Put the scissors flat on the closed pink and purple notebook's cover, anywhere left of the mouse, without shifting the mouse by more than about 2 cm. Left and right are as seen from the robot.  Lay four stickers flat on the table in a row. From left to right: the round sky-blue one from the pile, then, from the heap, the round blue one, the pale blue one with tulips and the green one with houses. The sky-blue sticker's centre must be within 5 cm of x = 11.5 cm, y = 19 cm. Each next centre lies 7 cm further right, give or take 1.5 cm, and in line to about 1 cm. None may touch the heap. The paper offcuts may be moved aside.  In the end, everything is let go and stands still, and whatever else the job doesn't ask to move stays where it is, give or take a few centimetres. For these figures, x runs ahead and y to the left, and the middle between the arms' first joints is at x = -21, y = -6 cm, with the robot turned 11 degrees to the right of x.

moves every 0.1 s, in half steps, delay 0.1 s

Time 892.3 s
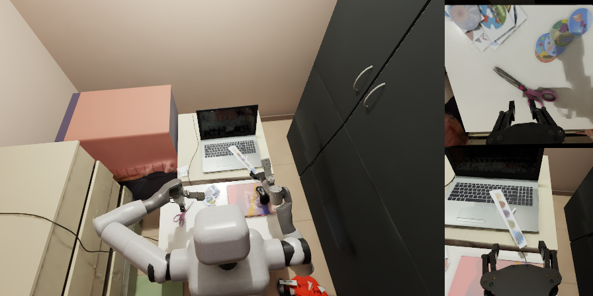C557 R550788401479557579597499526072e591780279 L446818354500600500524500403028e391724305

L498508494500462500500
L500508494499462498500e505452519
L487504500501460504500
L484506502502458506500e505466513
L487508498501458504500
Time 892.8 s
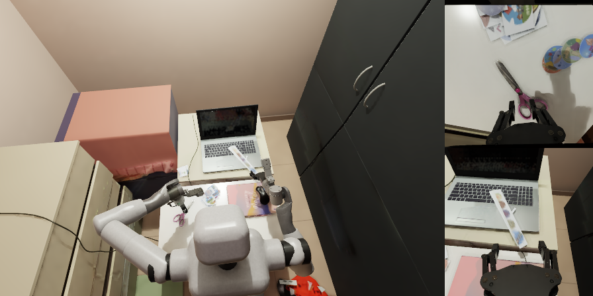C557 R550788401479557579597499526072e591780279 L446820352502600499554499416028e391722306

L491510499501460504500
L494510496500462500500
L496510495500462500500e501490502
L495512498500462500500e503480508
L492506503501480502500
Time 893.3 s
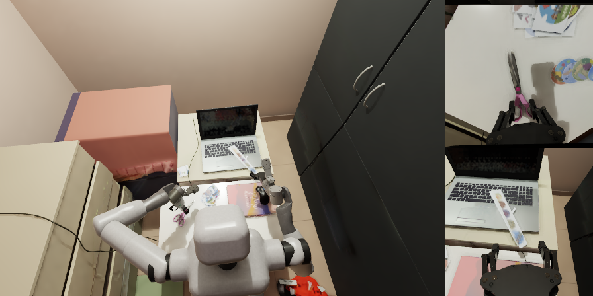C557 R550788401479557579597499526072e591780279 L445823350501600499581499441028e391723306

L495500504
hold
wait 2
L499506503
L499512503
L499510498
